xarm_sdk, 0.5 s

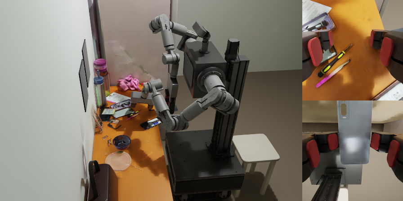R 181 -153 -5, 8 -2 -100, 0 -100 2, 60. L 389 -169 39, 3 -65 -76, -98 14 -16, 106. Camera 493 1561 1273, -8 -82 -56, -99 10 0
right.set_servo_cartesian([180.6, -152.7, -5.5, 178.9, -4.7, 0.2])
right.set_gripper_position(478)
left.set_servo_cartesian([388.9, -169.3, 38.6, -168.2, -39.5, -106.0])
left.set_gripper_position(850)

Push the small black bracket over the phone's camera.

right.set_servo_cartesian([181.8, -152.2, -5.2, 178.6, -4.8, -0.1])
right.set_gripper_position(393)
left.set_servo_cartesian([392.0, -168.6, 36.8, -168.4, -39.7, -105.7])
left.set_gripper_position(848)
